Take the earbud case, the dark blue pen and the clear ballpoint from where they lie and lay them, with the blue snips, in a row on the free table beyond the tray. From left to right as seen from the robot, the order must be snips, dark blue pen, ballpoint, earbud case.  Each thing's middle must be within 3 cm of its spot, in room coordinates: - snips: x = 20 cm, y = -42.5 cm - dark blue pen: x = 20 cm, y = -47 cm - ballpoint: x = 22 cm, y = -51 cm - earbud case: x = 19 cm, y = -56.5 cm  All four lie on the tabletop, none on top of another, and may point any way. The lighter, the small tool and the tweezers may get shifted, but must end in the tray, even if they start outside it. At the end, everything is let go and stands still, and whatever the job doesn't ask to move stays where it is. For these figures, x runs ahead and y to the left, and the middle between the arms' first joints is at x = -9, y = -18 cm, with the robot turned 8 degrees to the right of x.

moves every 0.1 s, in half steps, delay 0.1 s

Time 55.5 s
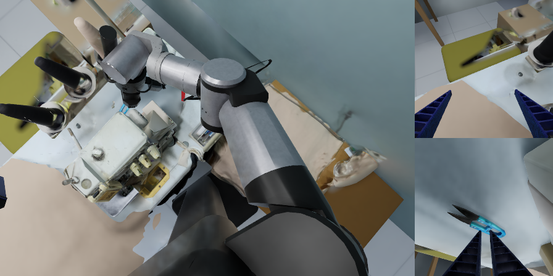C587 R429678293469594487524494403016e509590275 L355627225467560573592503539103e415612132

R490502496506490503500
R489502495504488504500
R490502496507490504500
R491500497507492504500
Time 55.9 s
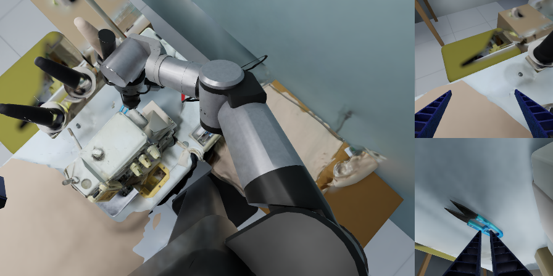C587 R428679292468594487531498405016e509590274 L355627225467560573592503539103e415612132

R491500494506490503500
R496500501504494501500
R494498503
R497498503
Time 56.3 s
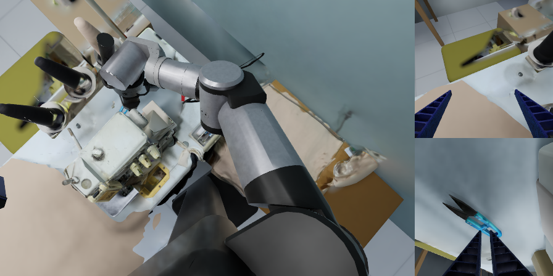C587 R427679291467594488536501407016e509591274 L355627225467560573592503539103e415612132

R497498503
R497498503
R497498503
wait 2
R499500501500500500538
R499500501500500500538
R500500500500500500525
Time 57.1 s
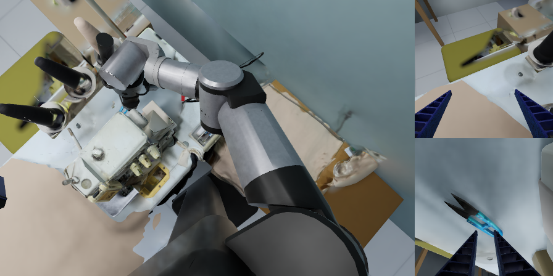C587 R427679291467594489536502407038e509591274 L355627225467560573592503539103e415612132

R499500499499500501507
hold
hold
hold
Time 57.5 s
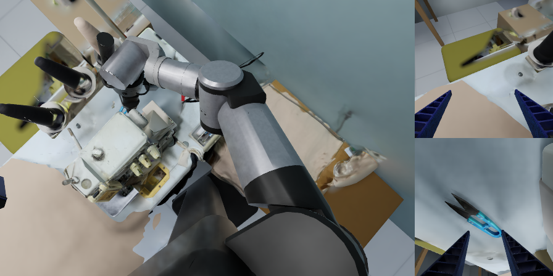C587 R426679291467594489536502407054e509591274 L355627225467560573592503539103e415612132

R499502499500498500500
R497506497500496503500
R496508496
R497510497500496503500
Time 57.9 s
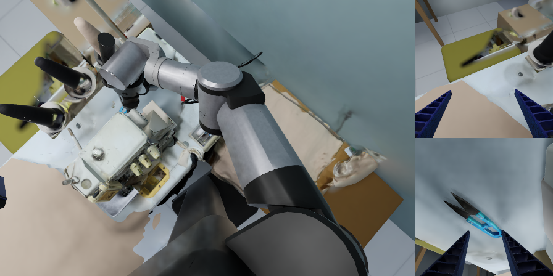C587 R426680291466593488538502407054e508591274 L355627225467560573592503539103e415612132

R497506497
R499506499
R499508499
R499510499
